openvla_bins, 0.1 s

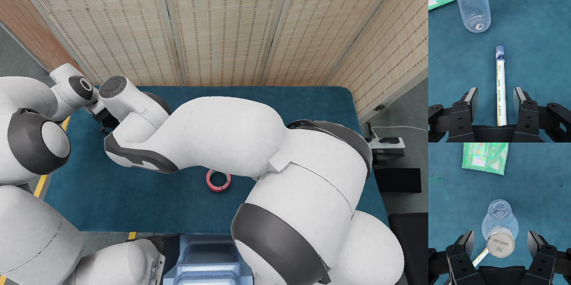R -224 -5 781, 2 38 93, 1 93 -38, 62. L -380 -40 916, 46 65 61, -65 71 -27, 40. Camera 903, -2 -37 -93

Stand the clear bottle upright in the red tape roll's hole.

128 128 128 128 128 128 187 128 128 128 128 128 128 121
